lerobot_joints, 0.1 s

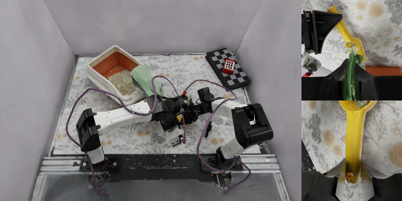R joints 14 89 39 -19 -46 -19, 222 -130 40, 5 74 -67, 70 -50 -51, 25. L joints -69 99 89 -61 0 92, 177 -49 174, 12 -31 -94, -32 89 -33, 8. Camera -188 26 957, 51 2 -86, 0 -100 -2
{"right_j1.pos": 14.2, "right_j2.pos": 89.5, "right_j3.pos": 39.0, "right_j4.pos": -18.5, "right_j5.pos": -45.5, "right_j6.pos": -18.7, "right_grip.pos": 27, "left_j1.pos": -68.5, "left_j2.pos": 99.0, "left_j3.pos": 88.8, "left_j4.pos": -60.6, "left_j5.pos": 0.4, "left_j6.pos": 91.8, "left_grip.pos": 9}

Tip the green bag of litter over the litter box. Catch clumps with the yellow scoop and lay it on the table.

{"right_j1.pos": 14.2, "right_j2.pos": 89.5, "right_j3.pos": 39.0, "right_j4.pos": -18.5, "right_j5.pos": -45.5, "right_j6.pos": -18.7, "right_grip.pos": 0, "left_j1.pos": -69.0, "left_j2.pos": 99.9, "left_j3.pos": 88.0, "left_j4.pos": -59.7, "left_j5.pos": -1.6, "left_j6.pos": 92.0, "left_grip.pos": 0}
